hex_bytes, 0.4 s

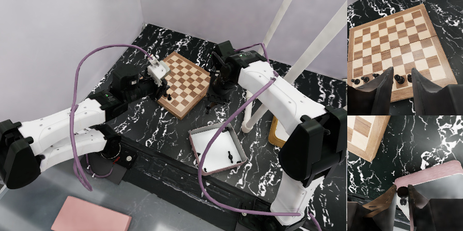R 140 586 380, -12 95 28, 96 18 -21, 17. L -26 554 452, 73 26 63, 58 22 -78, 26. Camera 712, 1 87 49, 100 -1 0

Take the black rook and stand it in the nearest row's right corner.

87774884E8547A5A78E2086EA847F57E08D28CBB8D
